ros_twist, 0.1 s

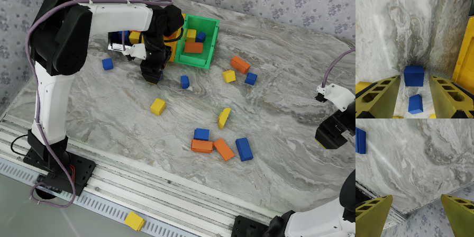R 296 -374 129, 0 0 -100, 82 -58 0, 92. L 377 152 23, -1 -1 -100, 100 0 -1, 51. Camera -73 -84 704, 41 15 -90, 34 -94 0

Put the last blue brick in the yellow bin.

right_twist: {linear: {x: 0.000, y: 0.000, z: 0.000}, angular: {x: 0.00, y: 0.00, z: 0.00}}
right_gripper: {position: 0.093}
left_twist: {linear: {x: 0.000, y: 0.000, z: 0.000}, angular: {x: 0.00, y: 0.00, z: 0.00}}
left_gripper: {position: 0.018}
